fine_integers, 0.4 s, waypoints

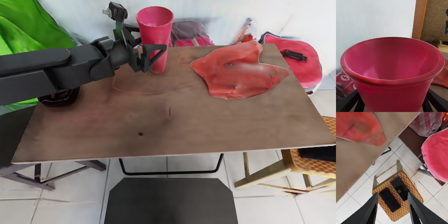R 529 -470 102, 24 25 -94, 73 -68 1, 44. L 586 58 103, 59 -81 -7, -81 -59 -1, 75. Base. Camera 218 21 361, 49 0 -87, 1 -100 1
52893,-47011,10225,-27178,-11917,-4954,4408,58645,5798,10348,17258,-8851,16077,7529,0,0,0

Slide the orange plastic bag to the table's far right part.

52898,-47036,10221,-27183,-11909,-4955,4402,58757,5747,10331,17258,-8851,16077,10000,0,0,-3
